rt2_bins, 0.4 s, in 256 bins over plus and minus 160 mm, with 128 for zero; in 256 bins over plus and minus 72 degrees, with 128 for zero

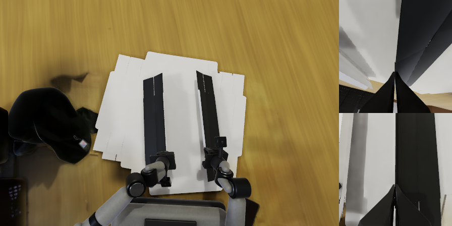R 427 -152 130, 49 32 -81, 9 -95 -31, 2. L 404 26 123, 41 -14 -90, -10 98 -20, 2. Camera 417 14 970, 20 1 -98, 4 -100 0

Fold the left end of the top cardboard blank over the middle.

0 135 71 153 147 130 128 255 122 176 158 112 126 128 255
